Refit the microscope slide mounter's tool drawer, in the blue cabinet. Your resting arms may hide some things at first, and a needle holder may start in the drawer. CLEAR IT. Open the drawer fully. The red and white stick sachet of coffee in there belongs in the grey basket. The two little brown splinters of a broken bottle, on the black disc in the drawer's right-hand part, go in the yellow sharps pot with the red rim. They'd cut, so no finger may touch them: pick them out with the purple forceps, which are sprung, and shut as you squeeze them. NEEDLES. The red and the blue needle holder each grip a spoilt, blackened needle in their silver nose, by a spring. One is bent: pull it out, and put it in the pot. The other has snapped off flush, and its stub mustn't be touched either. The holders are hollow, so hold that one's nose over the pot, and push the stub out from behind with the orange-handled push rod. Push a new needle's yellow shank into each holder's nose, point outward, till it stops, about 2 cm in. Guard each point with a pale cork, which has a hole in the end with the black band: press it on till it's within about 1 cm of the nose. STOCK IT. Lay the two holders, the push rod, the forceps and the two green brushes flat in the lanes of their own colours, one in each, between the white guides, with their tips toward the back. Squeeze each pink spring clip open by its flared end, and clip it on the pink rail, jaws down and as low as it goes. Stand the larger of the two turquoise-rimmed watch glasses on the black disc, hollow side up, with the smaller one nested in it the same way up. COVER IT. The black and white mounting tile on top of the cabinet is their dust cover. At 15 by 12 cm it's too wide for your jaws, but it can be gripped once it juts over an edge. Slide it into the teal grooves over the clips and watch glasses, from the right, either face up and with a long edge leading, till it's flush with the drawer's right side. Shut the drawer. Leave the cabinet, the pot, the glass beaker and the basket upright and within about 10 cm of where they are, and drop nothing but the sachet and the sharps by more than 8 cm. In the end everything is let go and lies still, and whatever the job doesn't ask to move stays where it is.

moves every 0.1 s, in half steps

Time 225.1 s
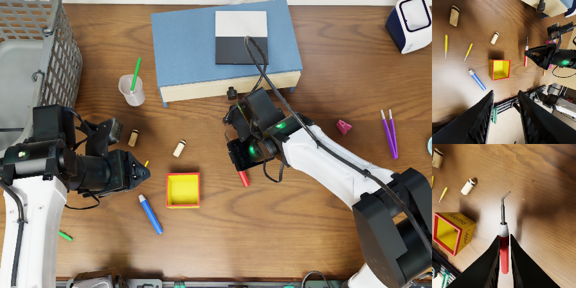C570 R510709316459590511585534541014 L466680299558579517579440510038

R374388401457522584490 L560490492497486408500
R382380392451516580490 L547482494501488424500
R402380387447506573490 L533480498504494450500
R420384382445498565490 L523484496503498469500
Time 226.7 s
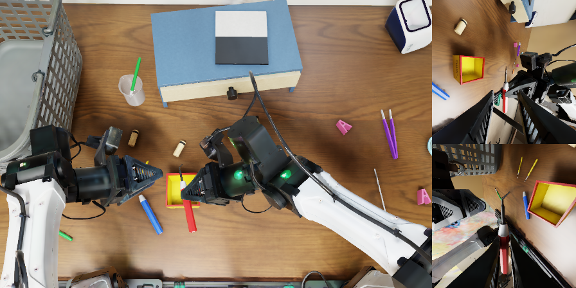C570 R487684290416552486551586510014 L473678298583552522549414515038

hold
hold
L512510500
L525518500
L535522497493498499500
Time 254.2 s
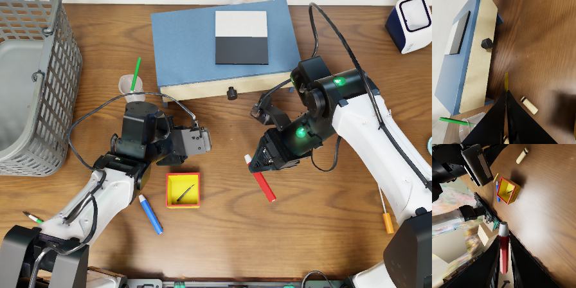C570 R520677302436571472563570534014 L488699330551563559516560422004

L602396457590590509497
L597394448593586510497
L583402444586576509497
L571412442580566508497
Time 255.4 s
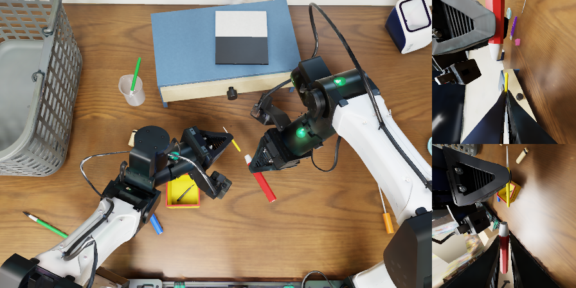C570 R520677302436571472563570534014 L508681318582528550478596482004

L505472493510506497497
L504484495506504499497
L502492499
L501496502
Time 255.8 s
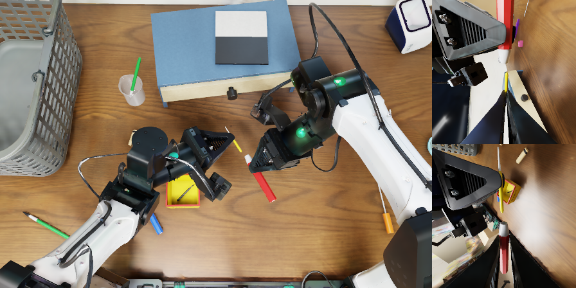C570 R520677302436571472563570534014 L508679317583526549478597486004

L501496502
L499496503
L499496503
L499496503
L499496503
L499496503
L499496503
L502496503
L500496504
L504496500
L508496498
L510496494
L510498494
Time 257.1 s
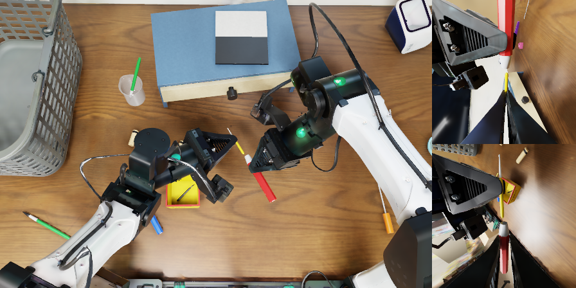C570 R520677302436571472563570534014 L510678316584526547478597487004

L506498499
hold
L497502504
hold
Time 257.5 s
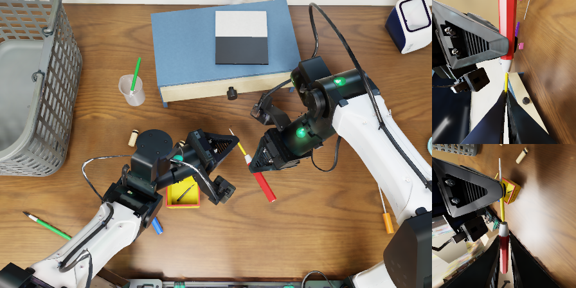C570 R520677302436571472563570534014 L511678316584526548477597487004

hold
hold
hold
hold
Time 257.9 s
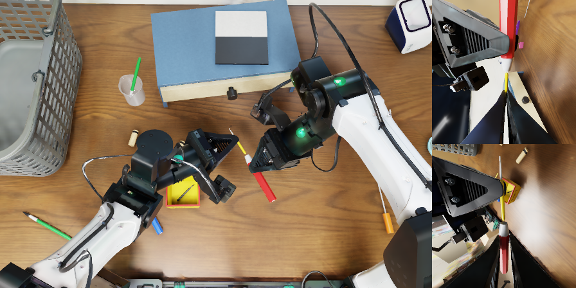C570 R520677302436571472563570534014 L510678316583526549478597486004

hold
hold
L503500496
L505502493
L506502490
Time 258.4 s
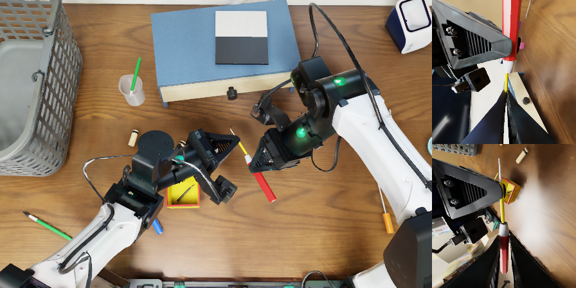C570 R520677302436571472563570534014 L511678316583526549478597487004

L505504488
L502506492
L501510493
L497514495
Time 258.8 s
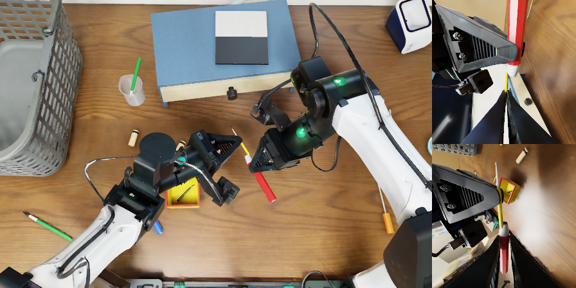C570 R520677302436571472563570534014 L512677315583525549479597487004

L497514495
L497514495
L498512497
L498512497
L498510497
L498510497
L498508497
L499508498
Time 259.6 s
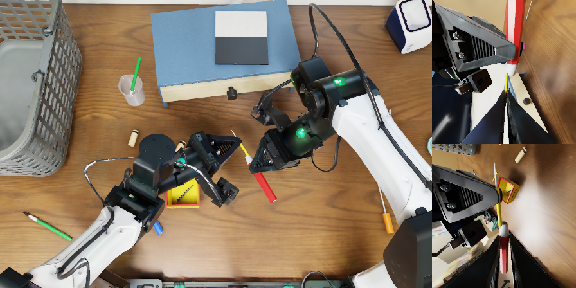C570 R520677302436572472564569534014 L512677315583525549479597487004

R498496501 L499508498
R498496501 L499506498
R498496501 L499506498
R498496501 L501506497
R498496501 L501506497
R498496501 L499506498
R498496501 L499506498
R498496501 L501504497
R498496501 L501504497
R498496501 L502504499
R498496501 L500504500
R498496501 L500504500
R498496501 L503506498
R498496501 L508508498
R498496501 L508508498
R498496501 L508508498
R497496499 L506508499
R496496500 L506508499
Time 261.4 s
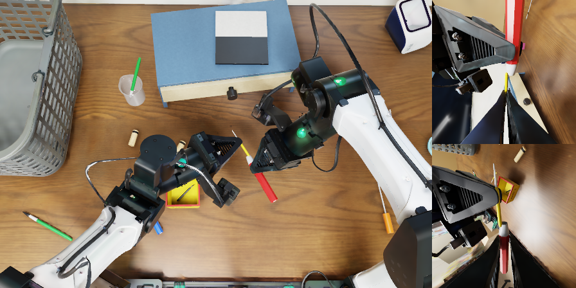C570 R521677302437572472564569533014 L512677315583525550479597487004

R496496500 L503506498
R495494498 L503506498
R495494498 L503504498
R493494499 L502504499
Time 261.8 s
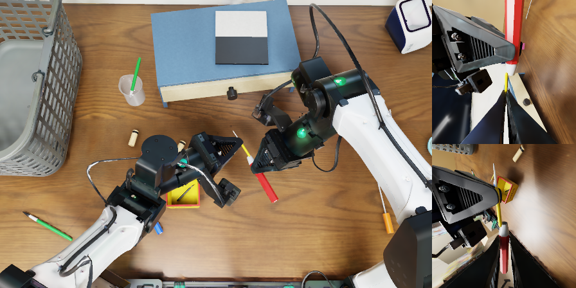C570 R521678302437573472565568534014 L512678315583525550478597487004

R493494499
R493494499
R493494499
R493494499
R495494498
R496494500 L503502498
R496494500 L505504497
R496494500 L507506496
R496494500 L509506495
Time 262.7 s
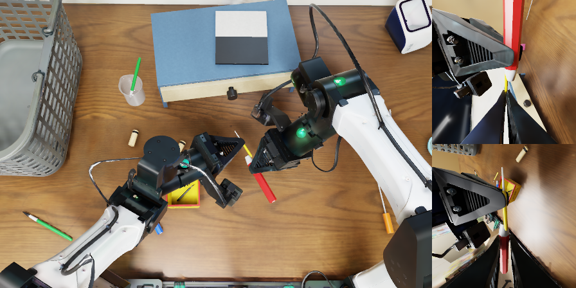C570 R519676301434569471561572532014 L514680314583527548477596486004

L503508496
R514518501504498486490 L497474511507498496497
R521524500504498482490 L498458517512496493497
R522524502505498481490 L498456517512496493497
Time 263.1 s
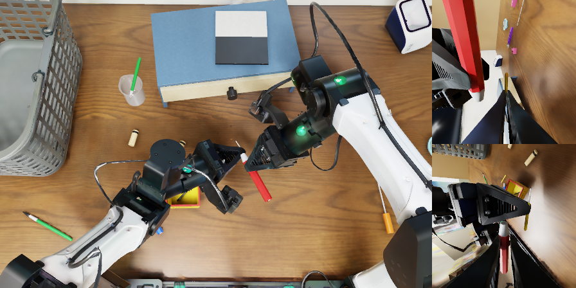C570 R518674302431566471558575532014 L514684312583531546475595482004

R522524502505498481490 L498456517512496493497
R519522501505498484490 L498458517512496493497
R514516501502498487490 L499458514512498493497
R511512499502498492490 L501462513510498494497
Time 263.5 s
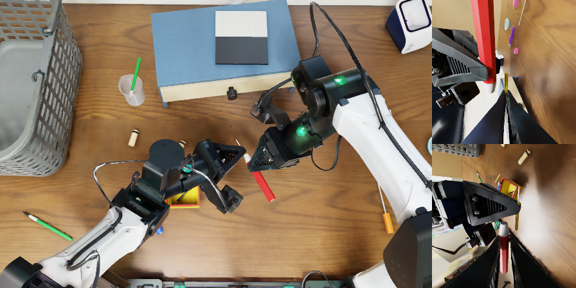C570 R520676302435570472562571534014 L514682312584529547476596484004

R506508499 L501470513509498495497
R503504498 L499480510505498497497
L498492505
L497494504
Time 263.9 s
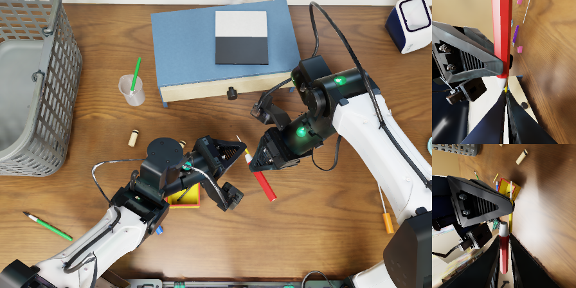C570 R520676302436572473563570535014 L514680313584527548477596486004

L499494503
L499494503
L499496503
L499496503
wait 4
L498500505
L494498510
L493500516
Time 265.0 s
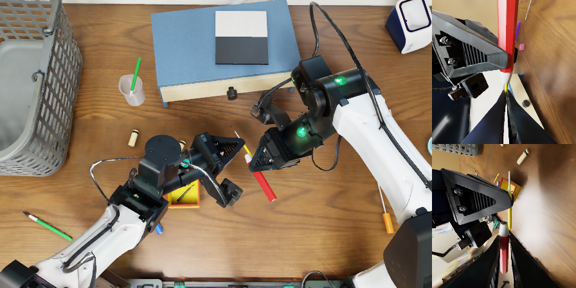C570 R520676302436571472563570535014 L513678316583525550478597487004

R502504499 L493504516
L496516509497504502497
R497496502 L497526506493506504497
R497496502 L499530503493506504497
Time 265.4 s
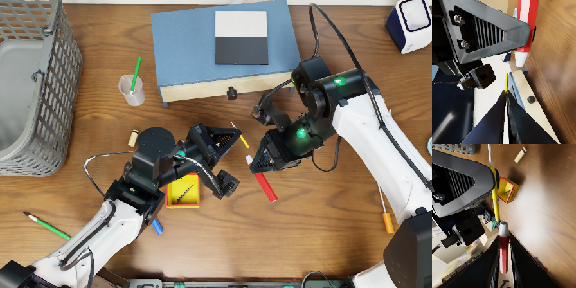C570 R520677302437572472563569535014 L511675319583523551480597489004

R497496502 L503530496493506504497
R497496502 L505532493490506503497
R497496502 L505532493490506503497
R497496502 L505532493491504505497
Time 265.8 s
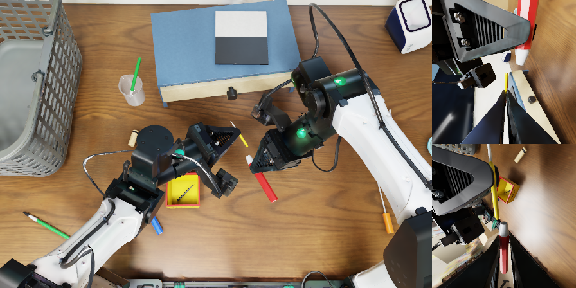C570 R520677302437572472563569535014 L511675319583523550480597489004

R497496502 L503532494491504505497
R497496502 L503526494493504504497
R497496502 L503520494495504503497
R497498502 L502514495
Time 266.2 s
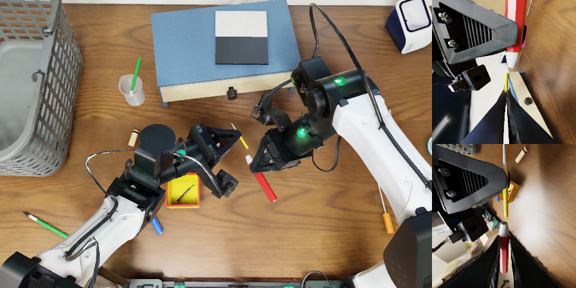C570 R520677302436572472563569535014 L512678319584525549478597487004

L500508496
L500506496
L499506498
L499504498
L499504498
L499504498
L499504498
hold
L499504498
L499504498
L499504498
L499504498
L497502495
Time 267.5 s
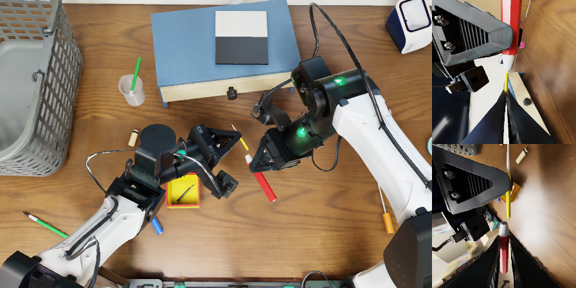C570 R520677302436572472563570534014 L512679318584526548478597486004

L495502491
L494498490
L493492488
L495486491
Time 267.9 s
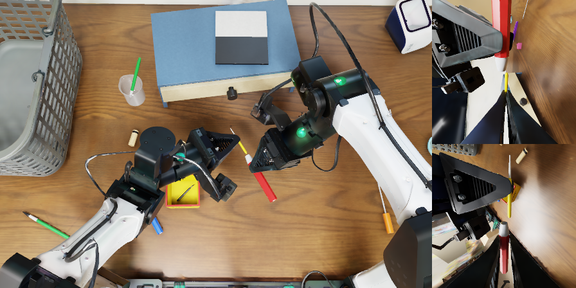C570 R520677302436572472563570534014 L511680317584528547477596485004

L497484495
L498488497
L498488497
L498488497
L496488497
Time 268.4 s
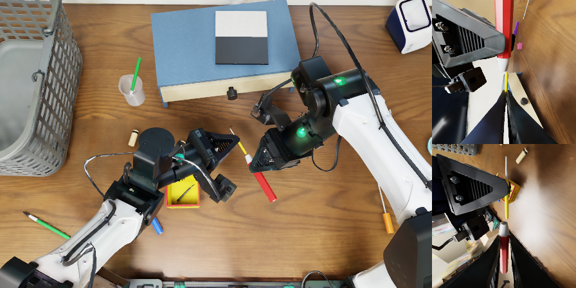C570 R520677302436572472563570534014 L511679317584527548477596485004

L497490499
L499496498
hold
hold
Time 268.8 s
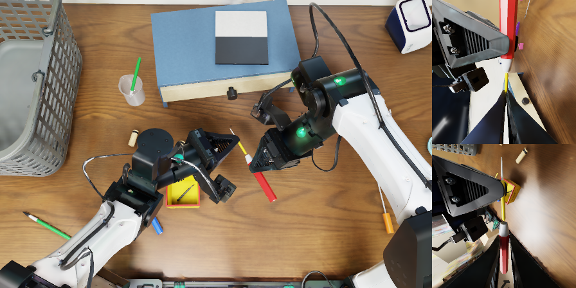C570 R520677302436572472563570534014 L511678316584526548478596486004

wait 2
L501500497
L502500495
L503500494
L505500493
L505500493
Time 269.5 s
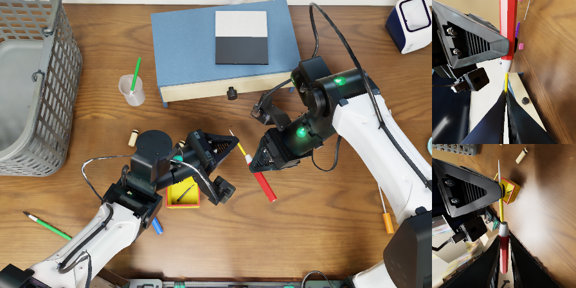C570 R520677302436572472563570534014 L511678315584526548478597487004

L505502493
L506502494
L506502494
L506502494
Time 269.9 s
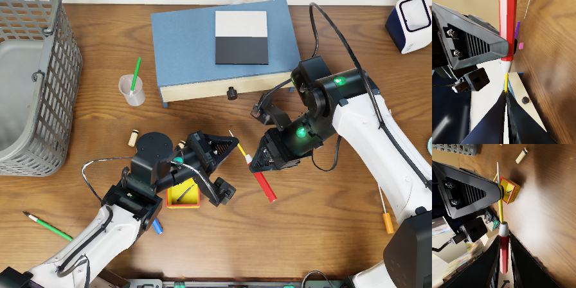C570 R520677302436572472563570534014 L510678315583526549478597487004

L506502494
L506502494
L506502494
L506502494
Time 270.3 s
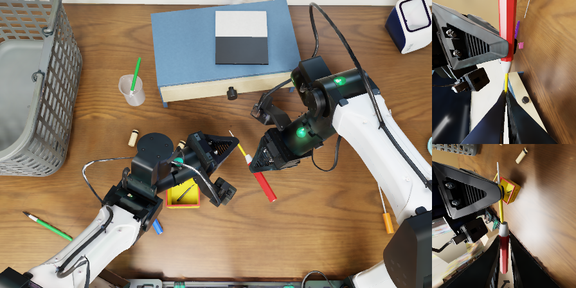C570 R520677302436572472563570534014 L511678315583526549477597487004

L504502495
L504502495
L503502496
L503500496
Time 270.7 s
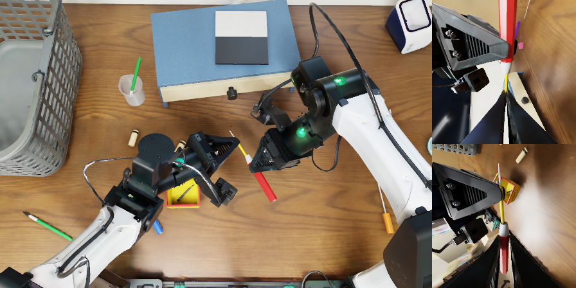C570 R520677302436571472563570534014 L511678315583526549478597486004

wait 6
L504500495
L507500492
L507500492
L503500494
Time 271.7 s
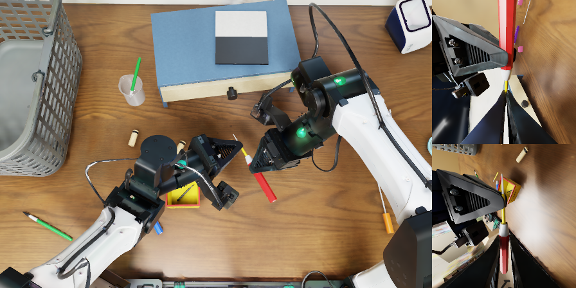C570 R520677301436571472563570534014 L512678313584526547478596486004

L496500505
L494500506502494499497
L494500506502494499497
L494500506502494499497
L495500507
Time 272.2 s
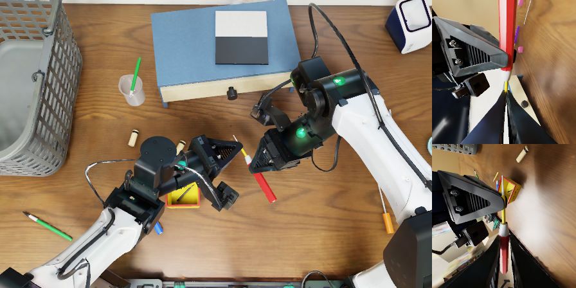C570 R520677301436571472563570534014 L512678313585526547478597486004

L495500507
L497500506
L497500506
L497500506
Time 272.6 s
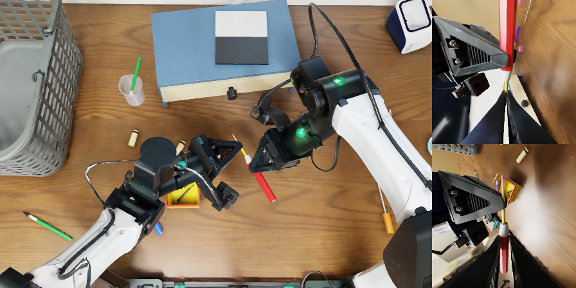C570 R520677302436571472563570534014 L512678313584525547479597486004

L497500506
L497500504
L497500504
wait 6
L500496504
L500494504
L500494504
L502494503
L502492503
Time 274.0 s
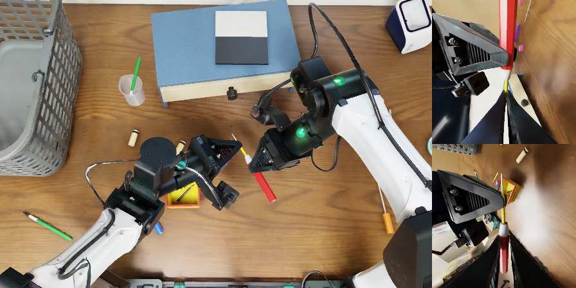C570 R520677302436572472563570534014 L512679313584526548479597486004

L504492503
L503492501
L504492503
L504492503
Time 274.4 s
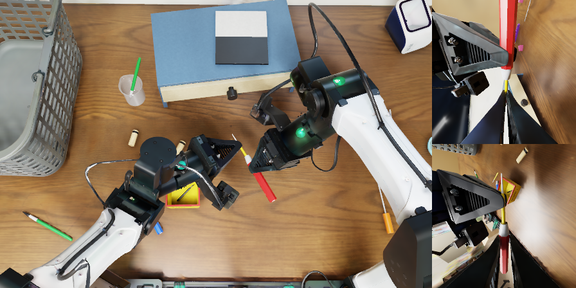C570 R520677302436572472563570535014 L512679313584526548478597486004

L504492503
L503492501
L503492501
L503492501
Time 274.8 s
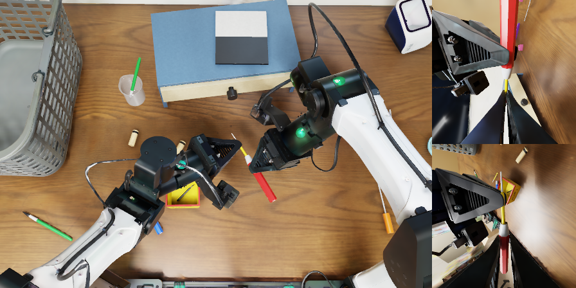C570 R520677302436572472563570535014 L512678314583526549478596485004

L503494501
L503494501
L503498498499502498497
L505500493496502497497
L508502486
L512502480
L515500473
L517500465495504496497
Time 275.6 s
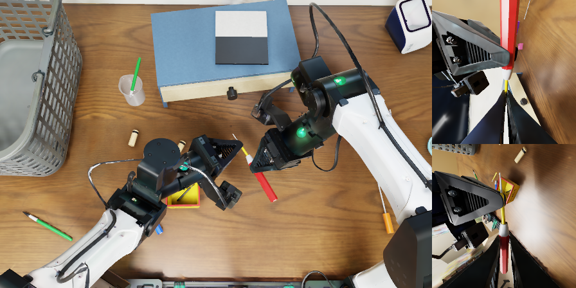C570 R521677302437572472564569534014 L512679314581527551477596485004

R497496499 L515500466495506496497
R497496499 L514500467496510493497
R496496500 L514500467496512493497
R497496499 L514502467496514493497
